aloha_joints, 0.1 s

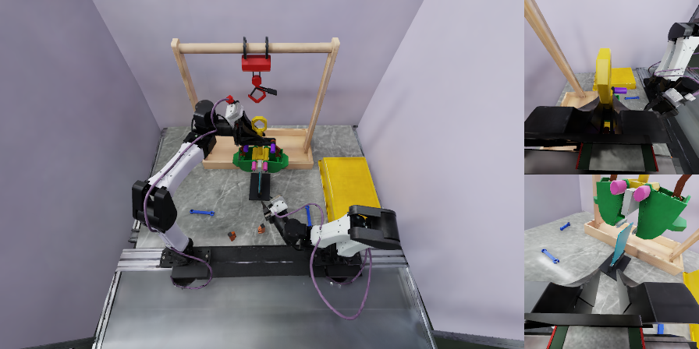R joints 79 81 15 65 51 -7, 186 -24 162, 88 48 -1, 48 -87 13, 34. L joints -22 95 85 13 72 -1, 337 0 384, -6 -100 0, -100 6 -4, 18. Camera -184 0 968, 53 -1 -85, -1 -100 0
[-0.390, 1.666, 1.477, 0.227, 1.258, -0.010, 0.21, 1.375, 1.415, 0.262, 1.128, 0.888, -0.116, 0.40]

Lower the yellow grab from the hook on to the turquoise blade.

[-0.390, 1.661, 1.415, 0.253, 1.250, -0.005, 0.00, 1.375, 1.415, 0.262, 1.128, 0.888, -0.116, 0.40]
